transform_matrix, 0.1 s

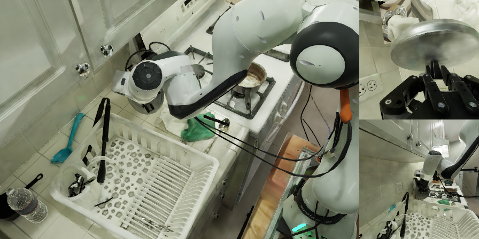R 651 -19 159, 44 -33 -84, -80 28 -53, 22. Camera 181 467 929, 31 -50 -81, -85 -52 0
matrix: -0.407 -0.802 0.437 0.651 -0.902 0.277 -0.332 -0.019 0.146 -0.529 -0.836 0.159; gripper: 0.022

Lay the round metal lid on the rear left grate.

matrix: -0.379 -0.821 0.427 0.606 -0.922 0.299 -0.244 -0.023 0.072 -0.487 -0.871 0.174; gripper: 0.000
